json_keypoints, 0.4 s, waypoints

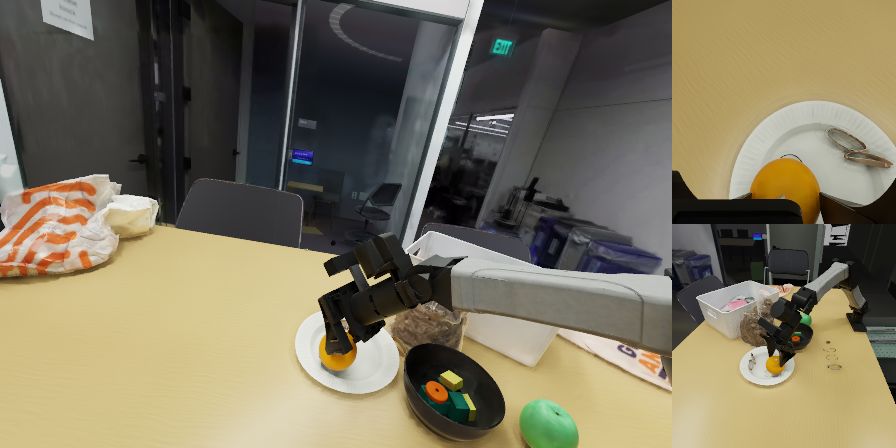R 430 400 64, 48 45 -76, 69 -73 0, 64. Camera 16 508 451, 94 -12 -33, -7 -98 17
{"arm": {"points": [373.1, 346.3, 154.2, 401.7, 430.7, 63.6, 459.1, 369.7, 63.6]}}

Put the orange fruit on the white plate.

{"arm": {"points": [373.5, 346.6, 154.4, 414.7, 418.3, 64.1, 447.8, 383.0, 64.2]}}
